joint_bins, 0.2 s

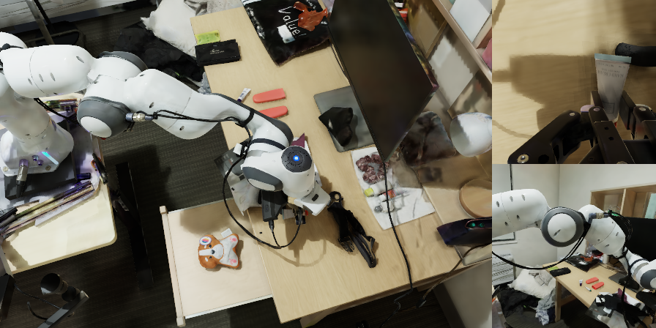R joints -28 70 -7 -57 10 134 -22, 672 -428 33, 9 -5 -99, 24 97 -3, 22. Camera 400 -790 1202, 13 43 -89, 95 -31 -1

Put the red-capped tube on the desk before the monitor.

134 105 127 103 127 130 128 18
